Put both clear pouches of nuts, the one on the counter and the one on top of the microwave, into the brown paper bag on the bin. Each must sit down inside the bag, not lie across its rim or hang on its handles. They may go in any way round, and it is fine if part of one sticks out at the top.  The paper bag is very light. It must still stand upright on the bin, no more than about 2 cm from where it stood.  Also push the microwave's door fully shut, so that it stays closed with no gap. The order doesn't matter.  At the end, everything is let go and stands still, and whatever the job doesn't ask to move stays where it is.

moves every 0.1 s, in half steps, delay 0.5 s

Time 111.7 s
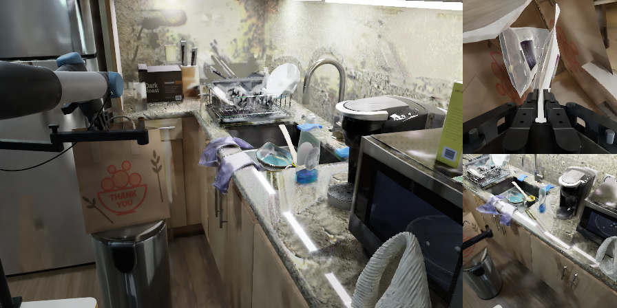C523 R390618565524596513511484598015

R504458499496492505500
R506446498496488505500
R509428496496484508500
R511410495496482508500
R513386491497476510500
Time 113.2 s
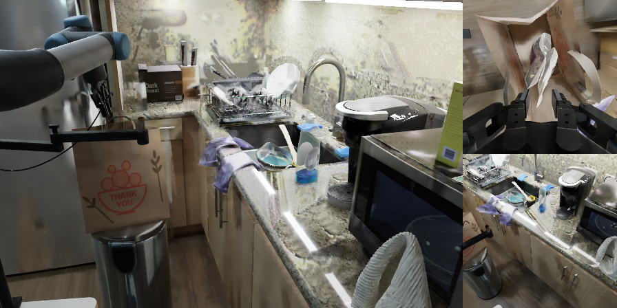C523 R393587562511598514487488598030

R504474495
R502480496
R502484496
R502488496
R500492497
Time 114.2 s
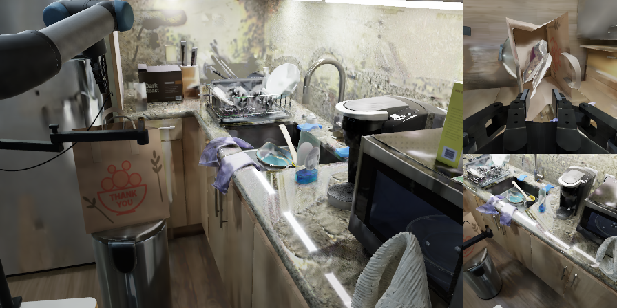C523 R395570559504598518476483596030

hold
hold
hold
hold
R500504500
R500504500
R500504500
R500504500
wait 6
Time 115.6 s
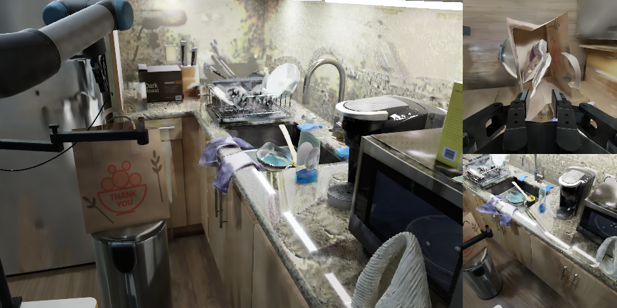C523 R395570559504598518476483596030

hold
hold
hold
hold
hold
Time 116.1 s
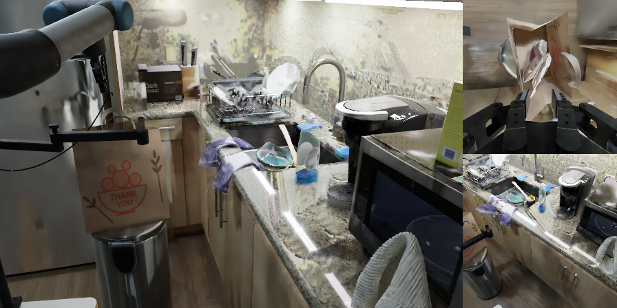C523 R395570559504598518476483596030

hold
hold
hold
hold
hold
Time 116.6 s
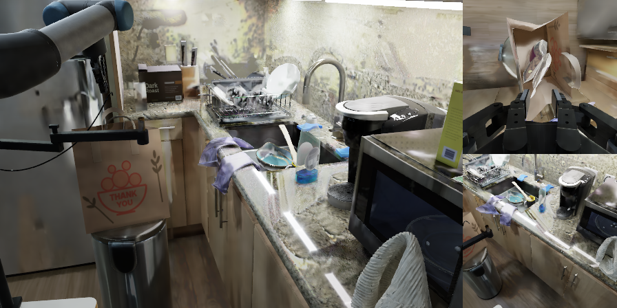C523 R395570559504598518476483596030

done
